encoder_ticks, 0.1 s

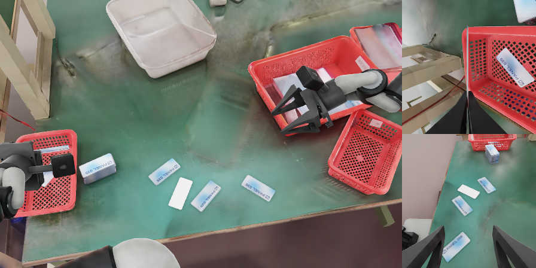R joints -37 70 -45 -105 43 -5 -68, 409 -133 217, -11 87 -48, 99 8 -7, 51. L joints -28 92 -49 -109 -11 2 -6, 459 412 155, 73 -6 -68, -67 8 -73, 1. Camera 24 112 850, 52 -9 -85, -17 -98 0
1628,2841,1533,855,2532,1988,1269,51,1727,3099,1491,808,1928,2066,1980,1

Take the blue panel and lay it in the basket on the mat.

1628,2848,1530,862,2563,2016,1275,51,1762,3013,1522,901,1920,2146,1966,0
